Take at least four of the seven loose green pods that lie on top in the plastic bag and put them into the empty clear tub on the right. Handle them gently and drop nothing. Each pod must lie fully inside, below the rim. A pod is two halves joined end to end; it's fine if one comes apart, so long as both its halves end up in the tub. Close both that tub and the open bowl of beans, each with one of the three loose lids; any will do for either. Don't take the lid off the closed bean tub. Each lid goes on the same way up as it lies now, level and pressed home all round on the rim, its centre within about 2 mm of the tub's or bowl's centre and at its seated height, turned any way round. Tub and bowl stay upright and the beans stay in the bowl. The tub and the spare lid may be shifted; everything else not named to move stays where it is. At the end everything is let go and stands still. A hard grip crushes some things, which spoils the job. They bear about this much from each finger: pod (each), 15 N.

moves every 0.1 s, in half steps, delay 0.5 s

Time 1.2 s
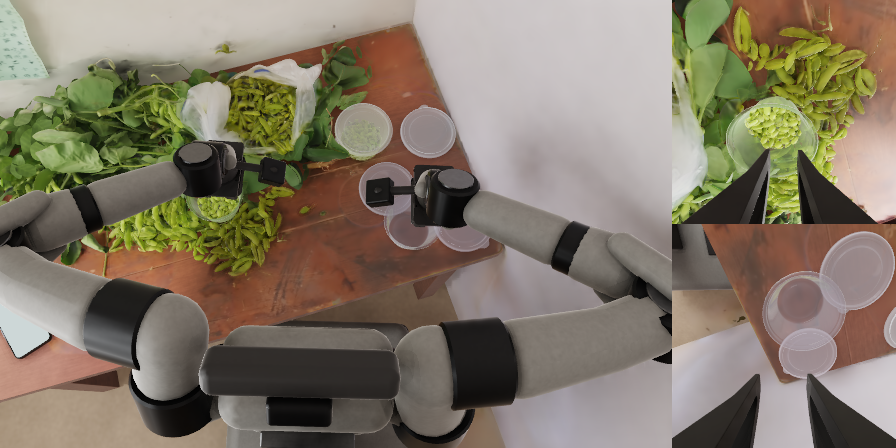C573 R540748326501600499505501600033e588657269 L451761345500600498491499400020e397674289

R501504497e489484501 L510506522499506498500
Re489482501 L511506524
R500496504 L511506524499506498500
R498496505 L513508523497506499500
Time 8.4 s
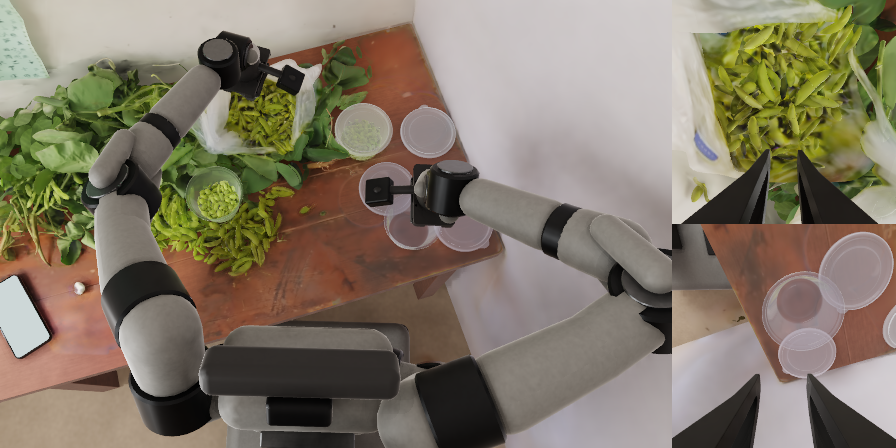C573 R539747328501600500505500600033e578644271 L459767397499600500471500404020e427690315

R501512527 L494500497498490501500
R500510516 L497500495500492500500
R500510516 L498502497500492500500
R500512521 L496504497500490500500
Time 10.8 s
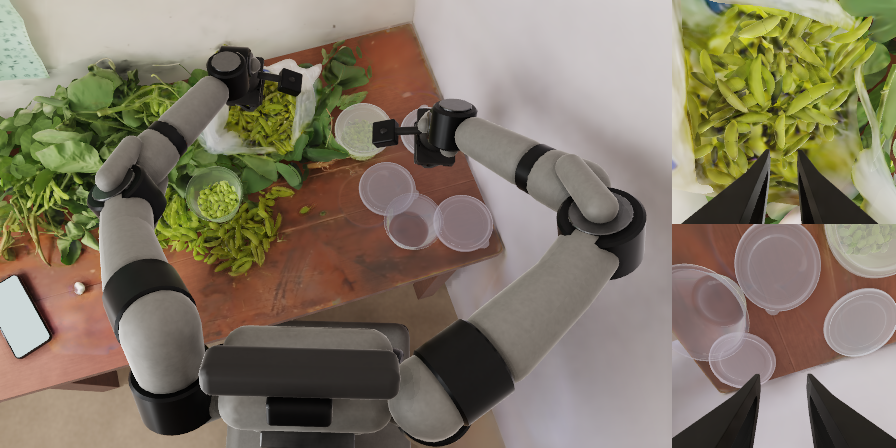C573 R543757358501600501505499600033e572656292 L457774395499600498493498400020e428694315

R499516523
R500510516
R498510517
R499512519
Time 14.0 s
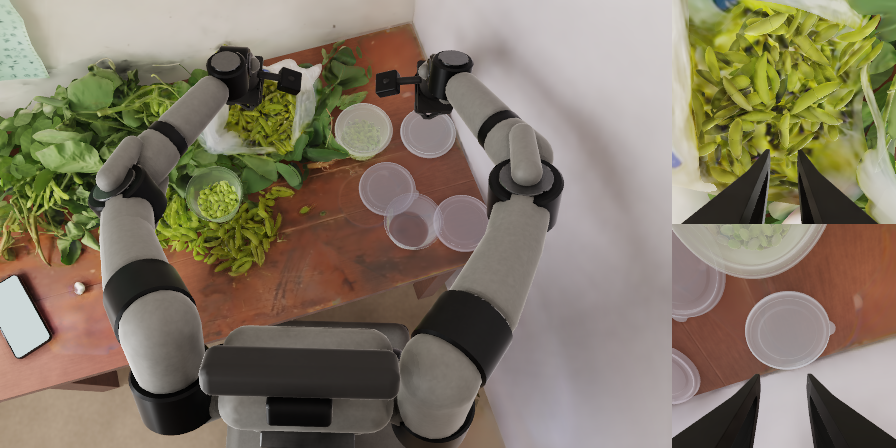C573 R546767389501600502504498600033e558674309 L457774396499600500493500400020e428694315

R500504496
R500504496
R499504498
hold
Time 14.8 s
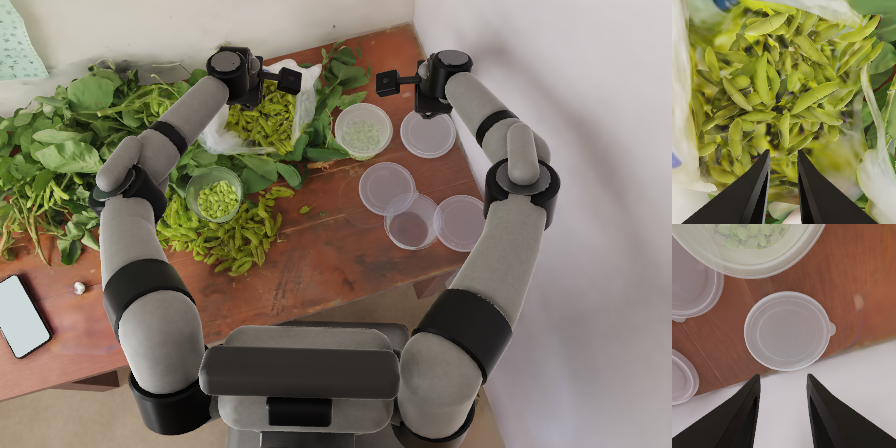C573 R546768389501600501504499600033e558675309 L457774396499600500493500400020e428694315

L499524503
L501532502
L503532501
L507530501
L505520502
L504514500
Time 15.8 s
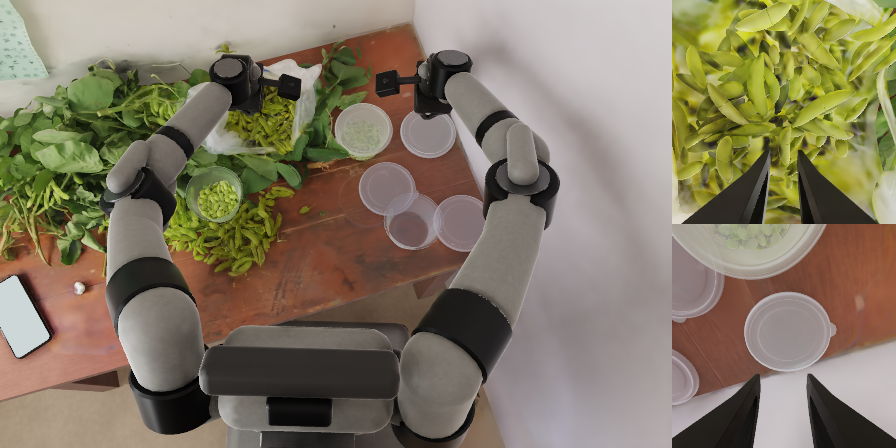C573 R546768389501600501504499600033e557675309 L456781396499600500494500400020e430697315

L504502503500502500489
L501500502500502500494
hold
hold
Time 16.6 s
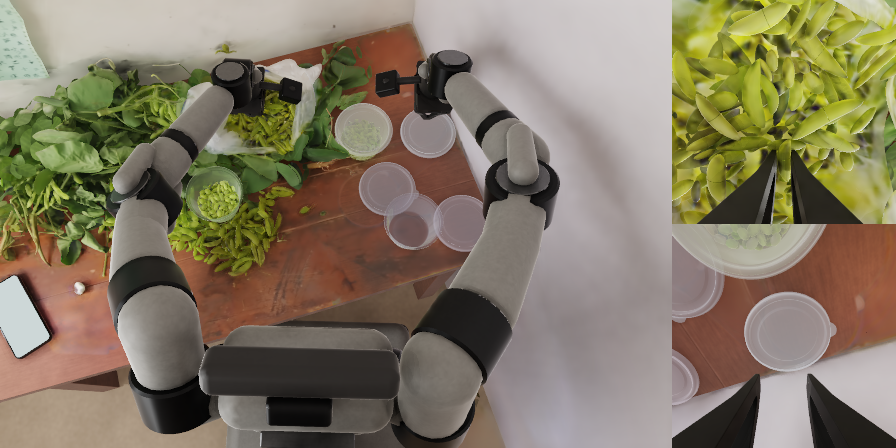C573 R546768389501600501504499600033e557675309 L457784396499600499494499400010e432699316

L502472495498502501500
L500466496
L500466496500502500500
L498470492
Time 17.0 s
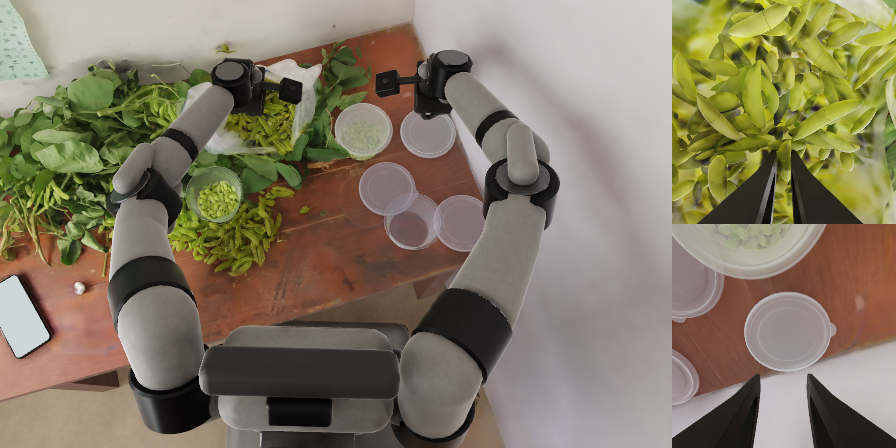C573 R546768389501600501504499600033e557675309 L457783396500600500494500400010e432698316

L500472488498504501500
L506474485497508502500
L511474487498510501500
L511474487498510501500
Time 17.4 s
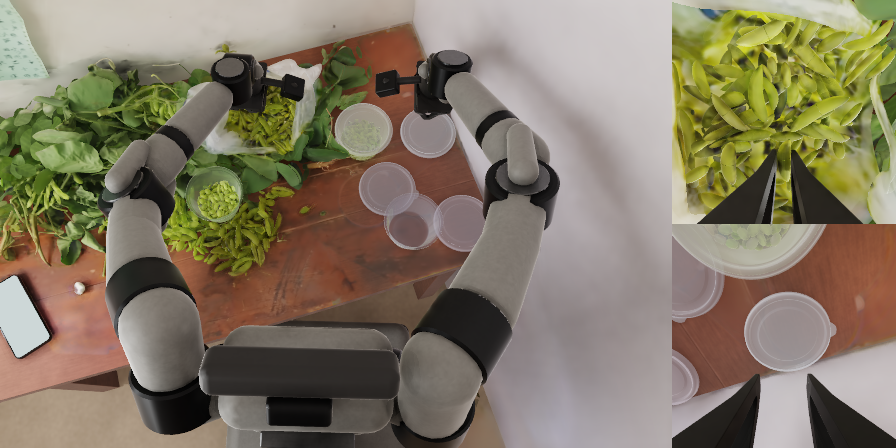C573 R546768389501600501504499600033e557675309 L458778395500600500491500400010e429696315

L510476485498510501500
L510476485497510499500
L508478486497508499500
L501488490
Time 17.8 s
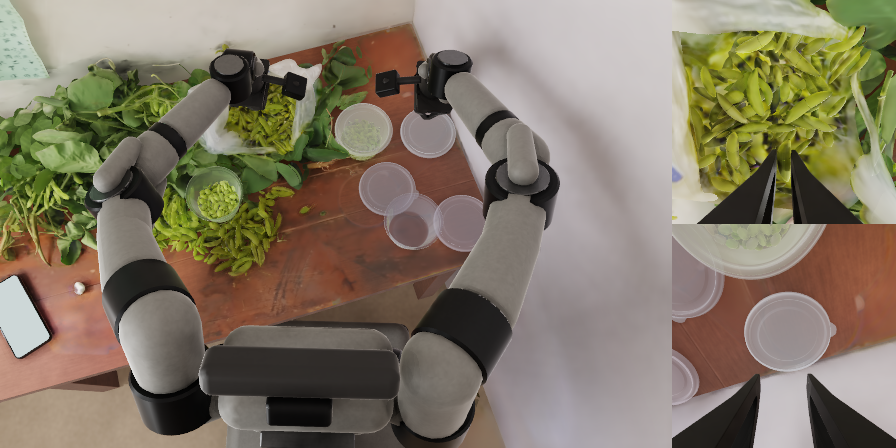C573 R546768389501600501504499600033e557675309 L460773394500600500487500401010e426693314

L499496494
L497500495
L497500495
L499500494
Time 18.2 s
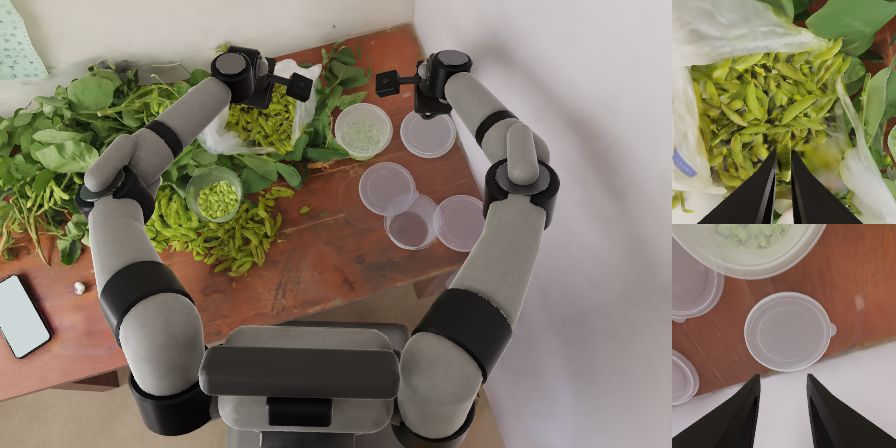C573 R546768389501600501504499600033e557675309 L463768392500600501480501402010e424691314

L499500494
L498500497
hold
hold
hold
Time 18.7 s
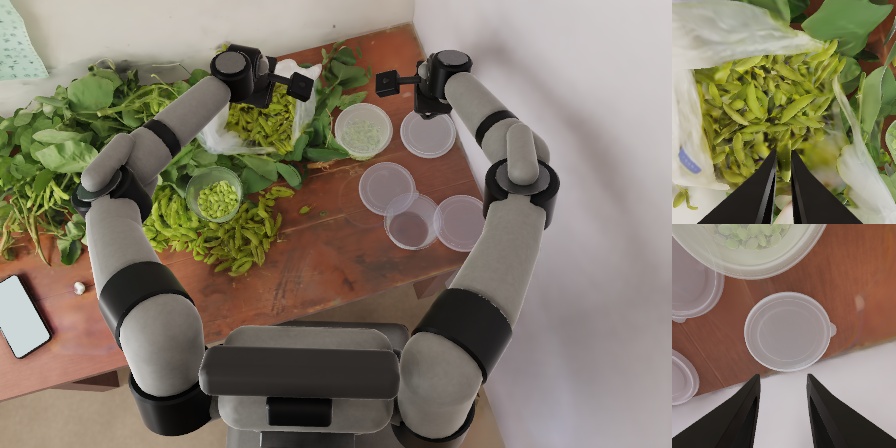C573 R546768389501600501504499600033e557675309 L463767392500600501479501402010e424690314

hold
L508498493
L517496486
L524494482500502500500
L523492483
L521492484
L521494484500502500500
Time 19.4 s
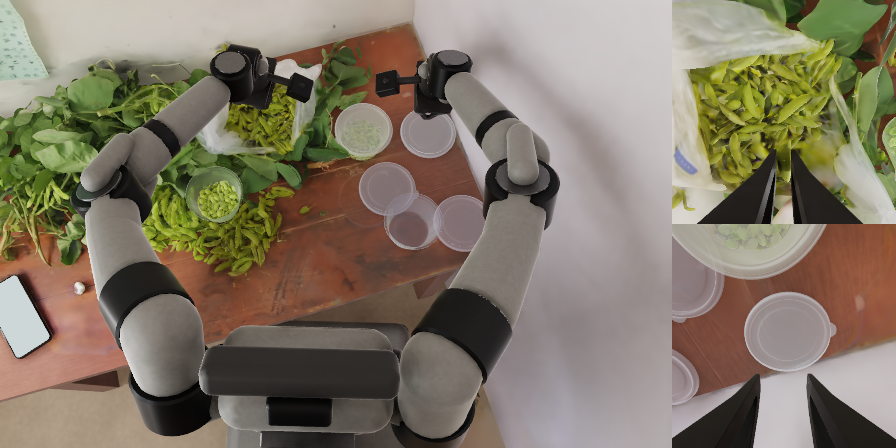C573 R546768389501600501504499600033e557675309 L463767391500600500479500402010e424690313

L521494484
L516494487
L516494487
L519496485501500502500
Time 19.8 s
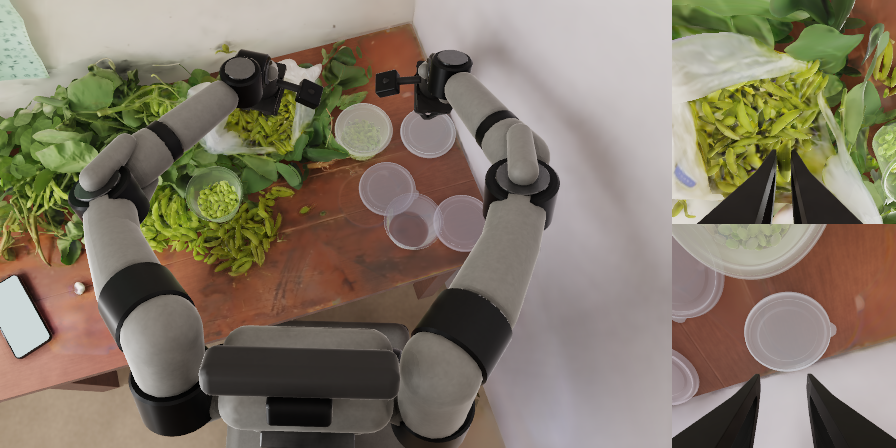C573 R546768389501600501504499600033e557675309 L468766387500600499478500403010e423689313

L524496482
L525494484500502500500
L525492484
L525494484
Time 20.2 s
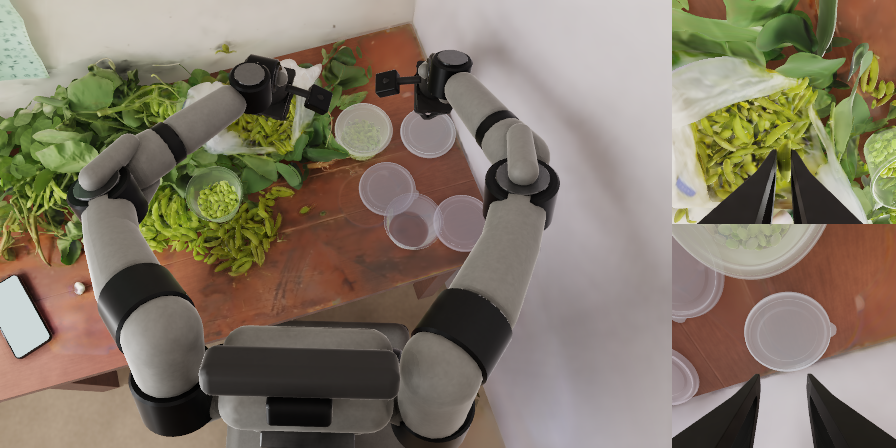C573 R546768389501600501504499600033e557675309 L472765384500600499476500403010e423689313

L526496481500502500500
L524496485
L524496486
L526496485502502499500
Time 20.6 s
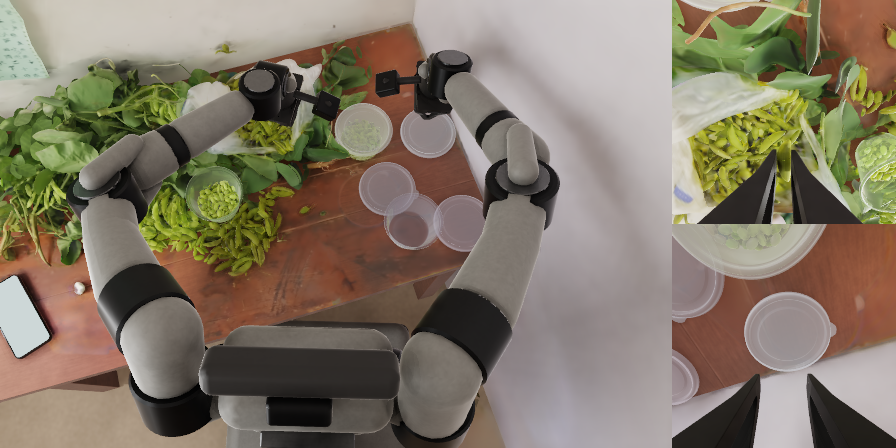C573 R546768389501600501504499600033e557675309 L475764381499600499476499403010e423688313

L531496481
L529496482
L528496484502502499500
L528496484
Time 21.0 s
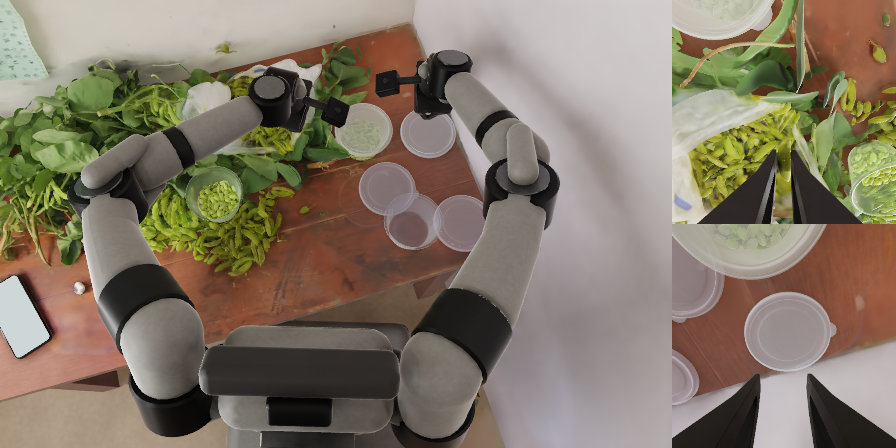C573 R546768389501600501504499600033e557675309 L479764377499600499475499403010e424688313

L530496484
L525496488502502499500
L525498488
L525498488
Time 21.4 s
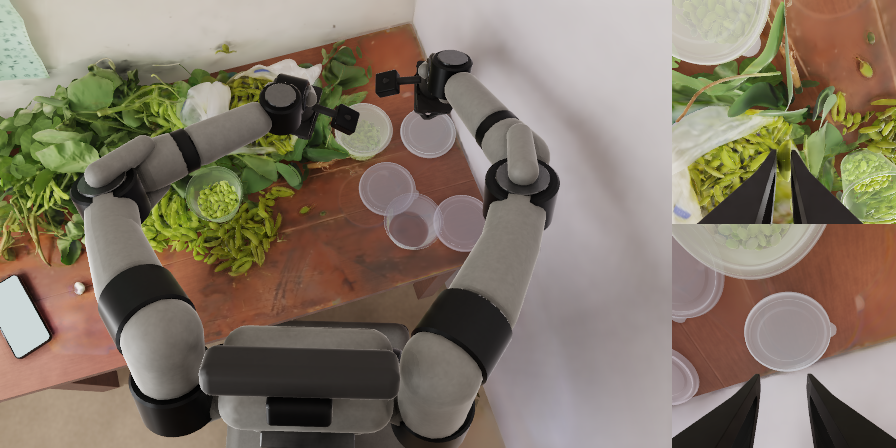C573 R546768389501600501504499600033e557675309 L484763373499600499474499404010e424688313

L530498484502504499500
L531498483
L530498484
L529498486
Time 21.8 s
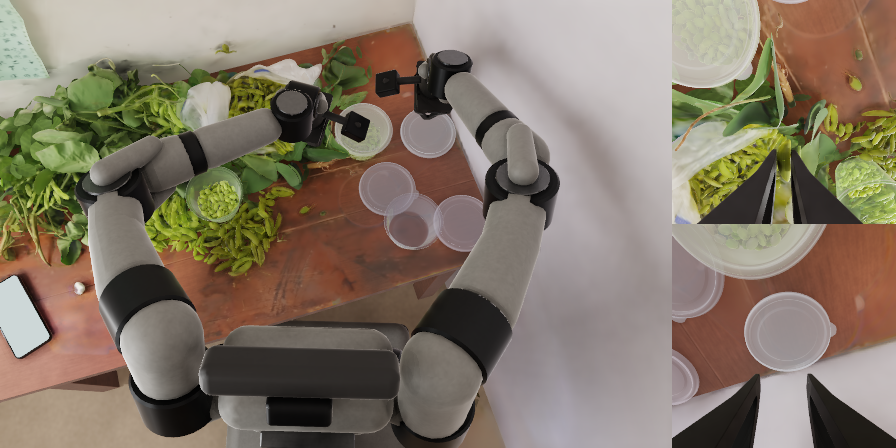C573 R546768389501600501504499600033e557675309 L488763370499600499472499404010e426688314

L530496488502502499500
L526498490
L525498488
L526498485502502499500
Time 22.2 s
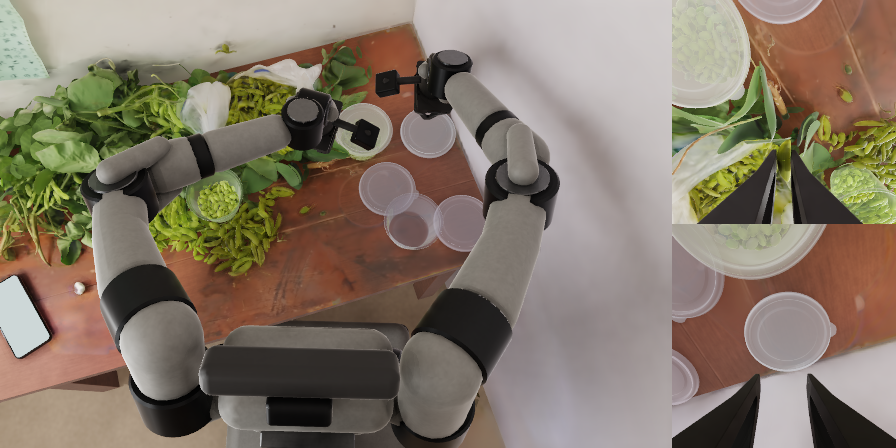C573 R546768389501600501504499600033e557675309 L493763366499600499471498404010e427688314

L530498484
L531498485503504498500
L531500485
L529500486
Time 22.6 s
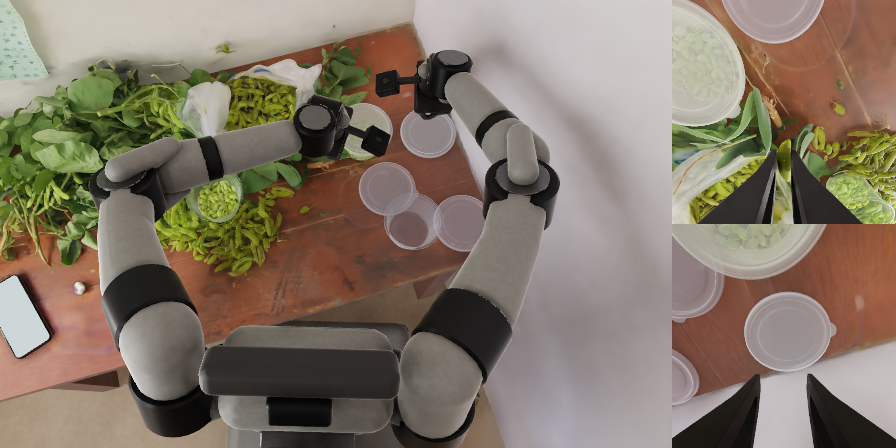C573 R546768389501600501504499600033e557675309 L497763363499600498470498405010e430689315

L529498486
L526498490
L526500490504504500500
L528502489
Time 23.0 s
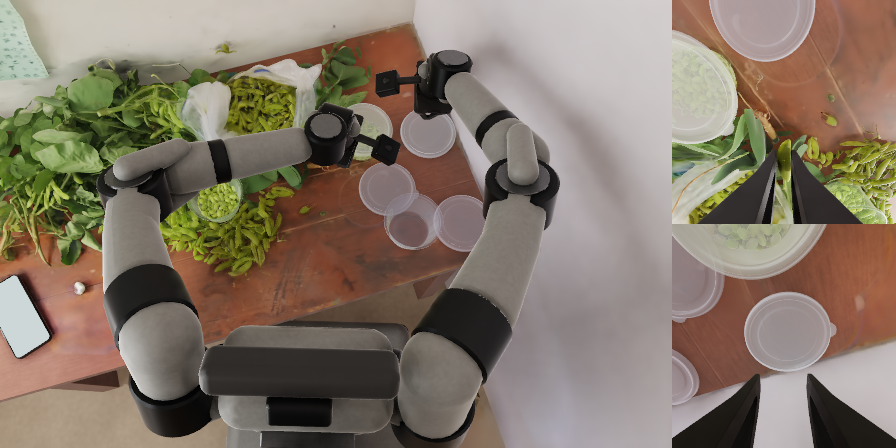C573 R546768389501600501504499600033e557675309 L502763359499600498469498405010e432689316

L530502488
L529500491
L528504489503502498500
L528504489
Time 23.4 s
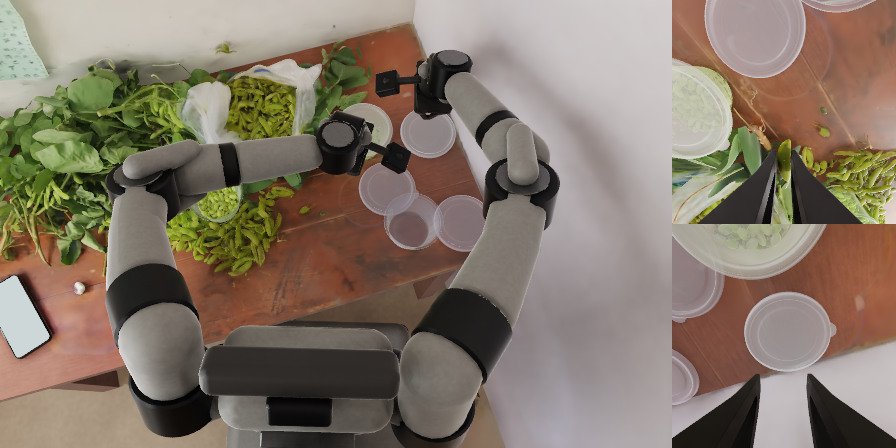C573 R546768389501600501504499600033e557675309 L506763356499600498468497405010e435690316

L531502490
L526502490
L525506491503502498500
L525508491
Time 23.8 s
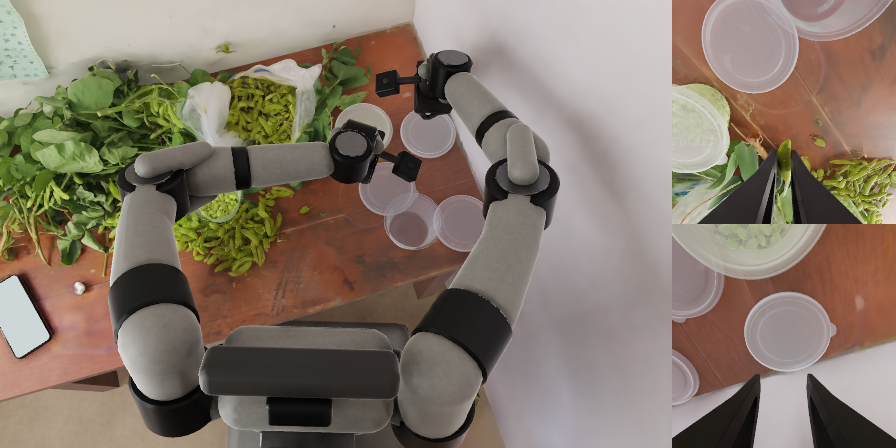C573 R546768389501600501504499600033e557675309 L511763352499600498466498406010e438690317

L527508487503502498500
L530508488
L529508491
L528508489504502500500
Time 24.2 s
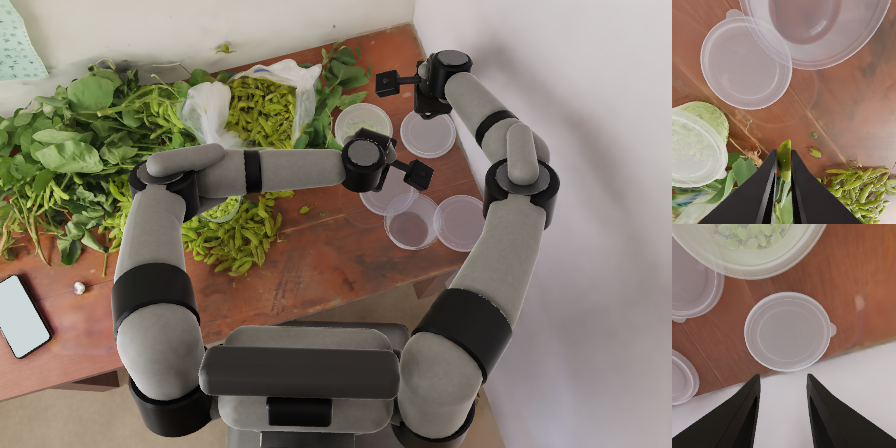C573 R546768389501600501504499600033e557675309 L516763349499600498465498406010e441691317

L527508487
L525506491
L524506494
L525508491503502498500
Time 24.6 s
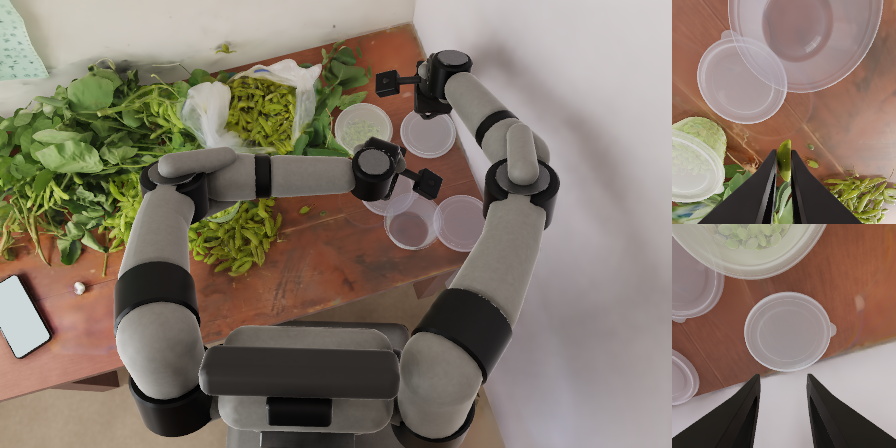C573 R546768389501600501504499600033e557675309 L520765345500600498463498407010e444693318

L528508489
L527508487
L528508489
L530508488503502498500
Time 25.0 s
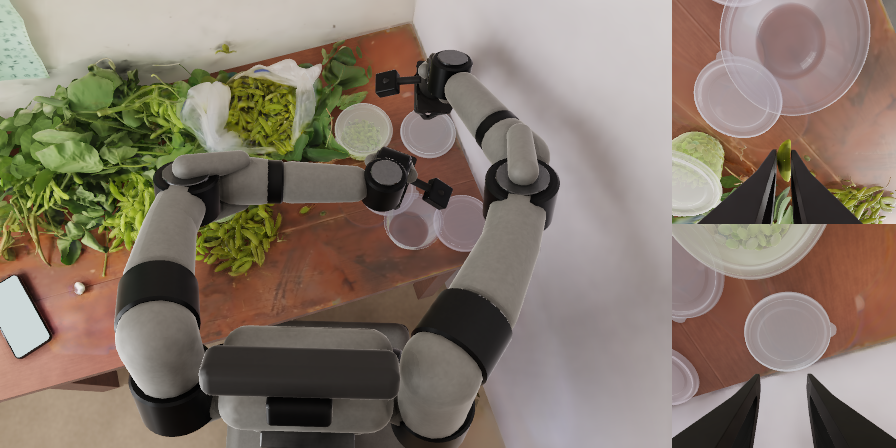C573 R546768389501600501504499600033e557675309 L524767342499600498462498407010e448694318

L530508488
L525506491
L522512495
L520518496
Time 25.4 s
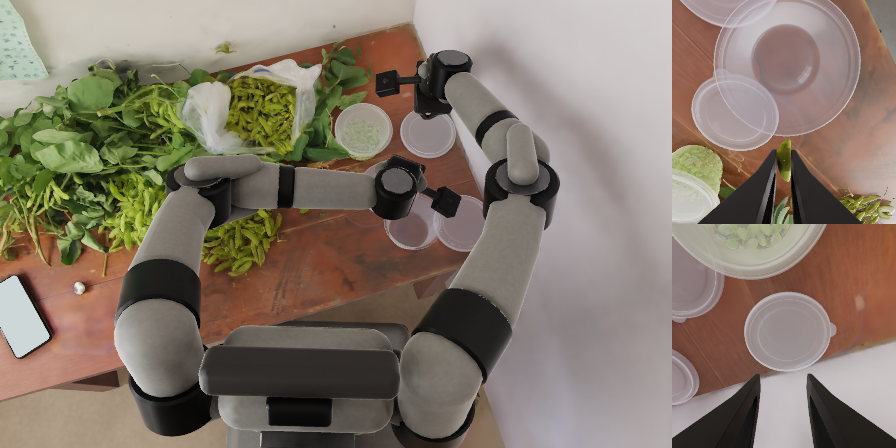C573 R546768389501600501504499600033e557675309 L529768338499600498461498408010e452696317

L521522493503502498500
L521522493
L521520493
L523520492
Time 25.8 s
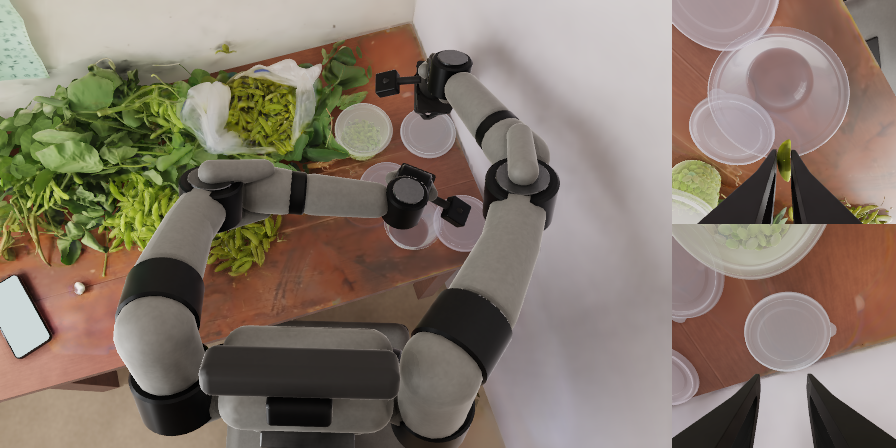C573 R546768389501600501504499600033e557675309 L533770335499600498460498408010e456698317

L520514496
L513518502
L507524505
L505532504
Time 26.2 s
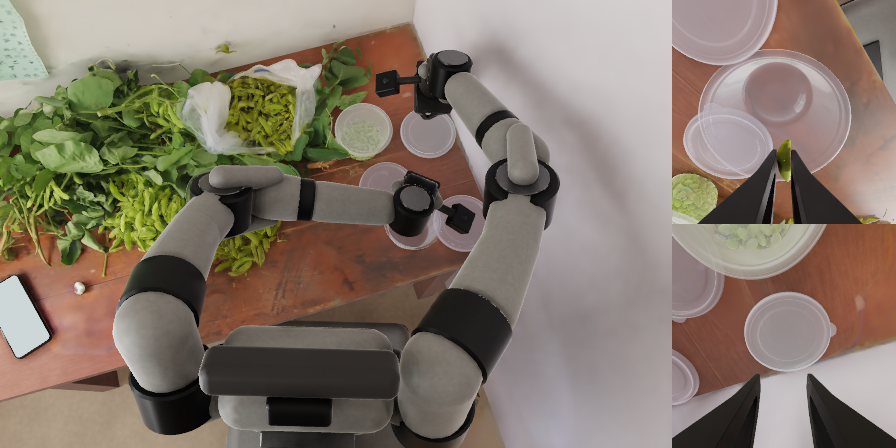C573 R546768389501600501504499600033e557675309 L536775333499600498460498408010e459701316

L506530503
L509528504
L508528502
L508520502
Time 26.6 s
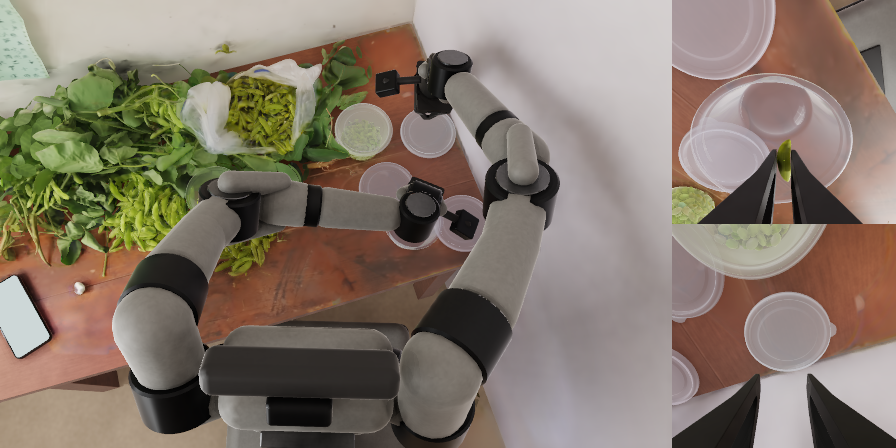C573 R546768389501600501504499600033e557675309 L537778332499600498460498408010e461703315

L509522504
L508526507
L506522503
L506516503
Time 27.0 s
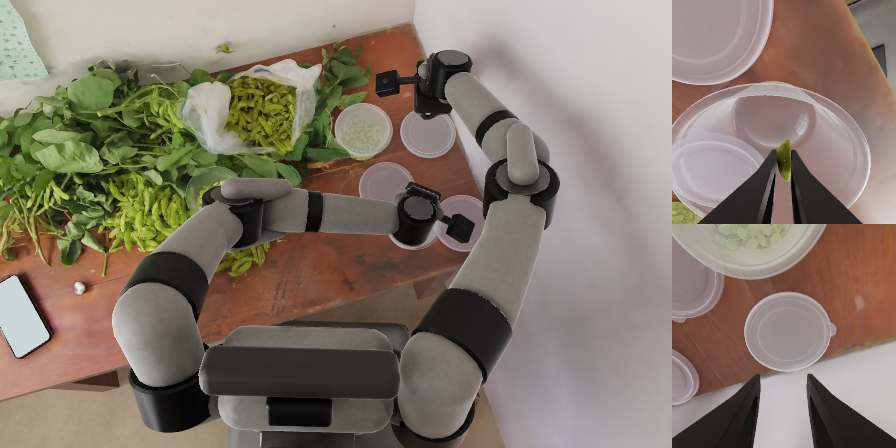C573 R546768389501600501504499600033e557675309 L537785332499600498460498408010e462707313

L509514504
L507510505503502498511
L506504503503502498511
L508498507503502498507
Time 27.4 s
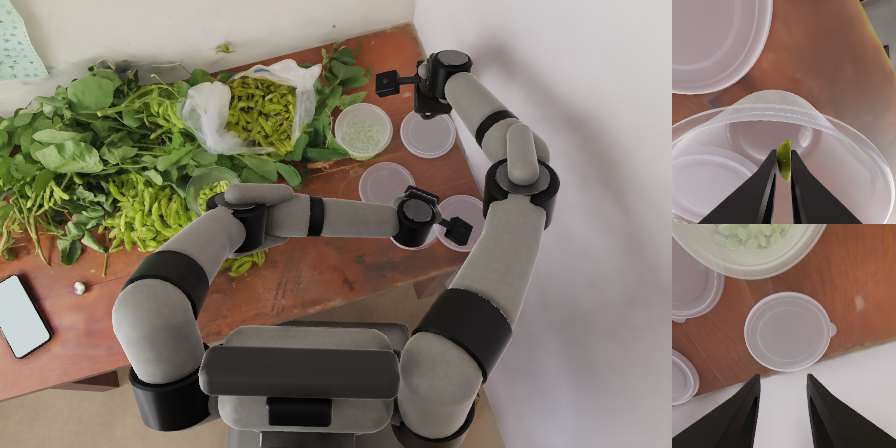C573 R546768389501600501504499600033e557675309 L537789332499600498460498408010e463709312

L508494507
L507482505
L506472503
L505466504
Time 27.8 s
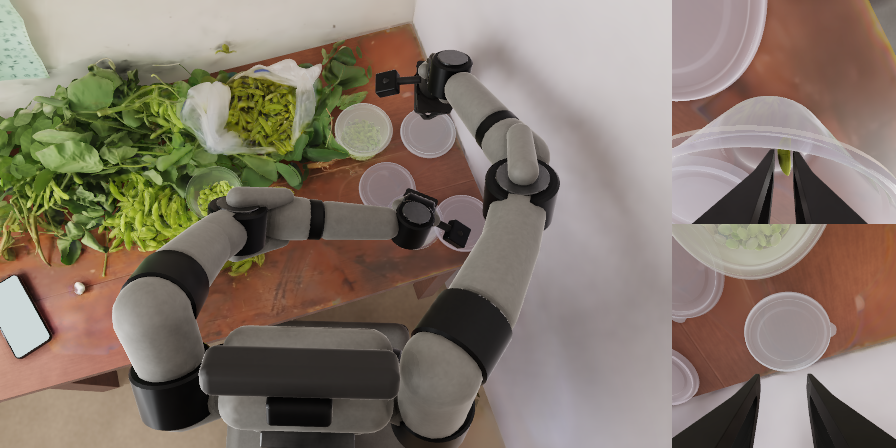C573 R546768389501600501504499600033e557675309 L537792332499600498460498408016e463711311

L502480503
L498482505
L499476503
L500468504
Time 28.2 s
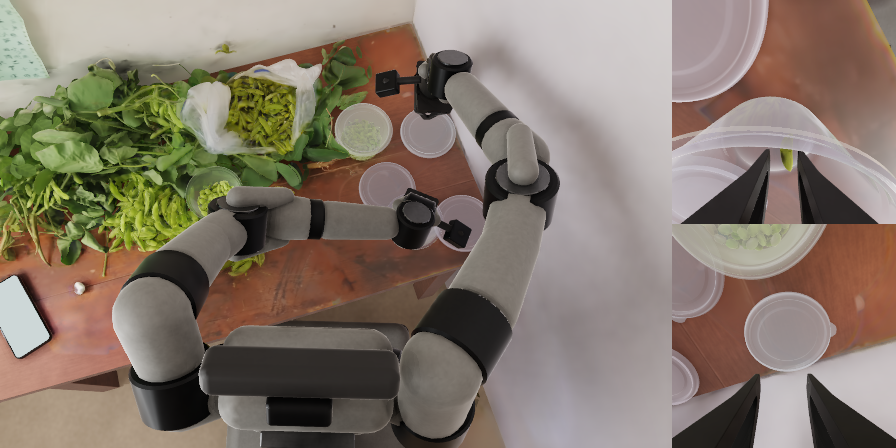C573 R546768389501600501504499600033e557675309 L538791332499600499459499409020e463710312

L502468503
L499468503
L497470504
L498472505
